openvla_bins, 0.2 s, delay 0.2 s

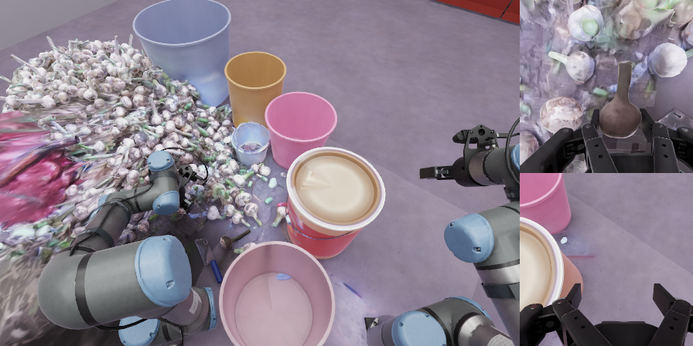R 499 7 780, 2 9 100, 100 1 -2, 87. L -308 138 1111, 1 57 82, 85 43 -30, 52. Camera 1083, -1 -57 -82

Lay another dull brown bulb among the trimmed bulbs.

128 128 128 128 128 128 254 126 137 139 128 129 129 34
